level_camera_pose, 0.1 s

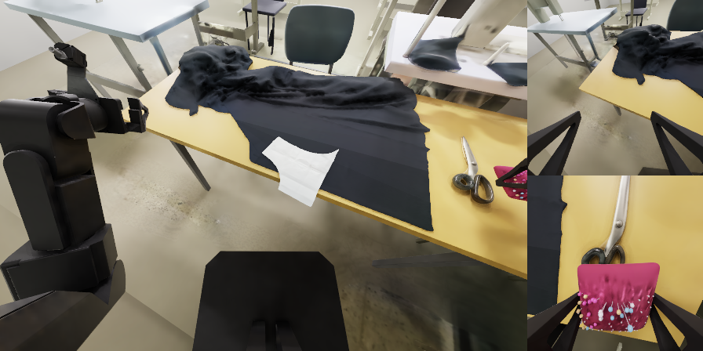R 584 337 167, 3 97 23, 98 2 -21, 80. L -333 259 329, -11 53 84, 99 16 3, 99. Base. Camera 413, 0 87 50, 100 0 0
R646584292503597523598502479080 L417565332489553584599516503099 B500500500

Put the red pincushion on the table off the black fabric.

R649584290503597522597503476062 L417565332489553584599515503099 B500500499
